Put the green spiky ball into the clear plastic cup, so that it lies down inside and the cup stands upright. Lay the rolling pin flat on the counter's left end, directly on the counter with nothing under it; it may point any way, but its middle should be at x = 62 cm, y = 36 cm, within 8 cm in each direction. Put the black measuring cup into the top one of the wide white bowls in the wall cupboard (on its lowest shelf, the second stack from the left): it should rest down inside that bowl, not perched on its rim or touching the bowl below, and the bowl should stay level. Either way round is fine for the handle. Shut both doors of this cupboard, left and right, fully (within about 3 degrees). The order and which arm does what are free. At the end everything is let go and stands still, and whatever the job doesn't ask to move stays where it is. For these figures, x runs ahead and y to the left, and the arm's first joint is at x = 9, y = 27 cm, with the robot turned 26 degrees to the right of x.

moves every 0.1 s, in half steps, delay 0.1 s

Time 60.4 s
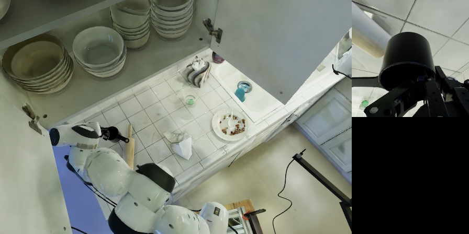C563 R411770366526584547412500547006e481664267

R557424481498448498495
R566410479492450498495
R570394480488454500495
R567392481486458499495
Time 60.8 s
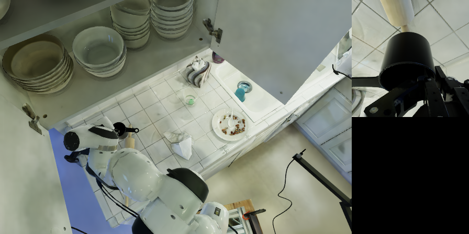C563 R424751363509586551401503512006e502651260

R564396478486460499495
R564394478484460499495
R564392478486462499495
R561388480488462500495
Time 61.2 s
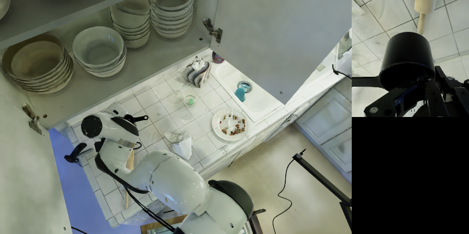C563 R437728359495590542402504482006e525645251

R553386478494466501495
R547386479495468503495
R537380479501472506495
R532378482505474507495
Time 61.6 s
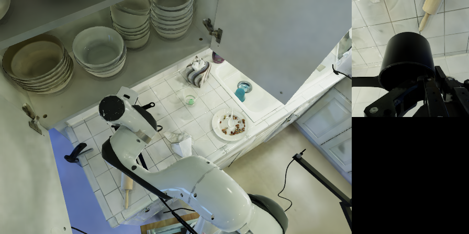C563 R447703355484591538409501459006e542646244

R524376483512478509495
R518374481516482511495
R506372481521486515495
R501372484525490515495
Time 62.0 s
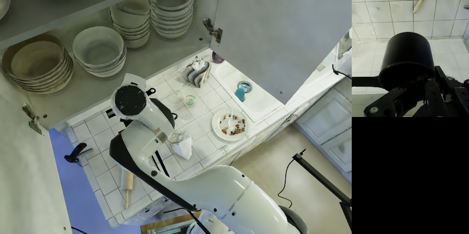C563 R451676351470584546415499447006e553649239

R494372489529494516495
R492374490531496519495
R484374501531496519495
R477374512531496519495
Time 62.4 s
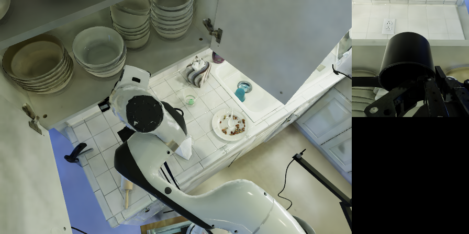C563 R449649348457566561418499443006e557651235

R459404541522496513495
R448434563515498507495
R453468562
R467482542
